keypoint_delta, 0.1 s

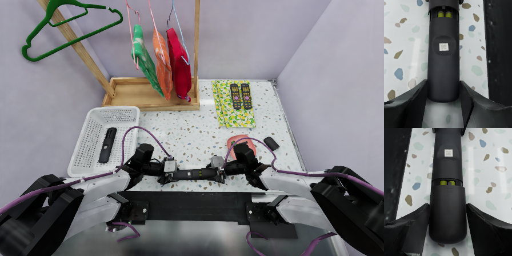R 81 673 125, -91 42 -4, -5 -1 100, 50. L -67 682 120, 89 45 -2, 3 -11 -99, 46. Camera 703, 0 88 47, 100 0 0

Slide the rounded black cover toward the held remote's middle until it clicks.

R504503494499502541504504459 L500500501498505546501495454
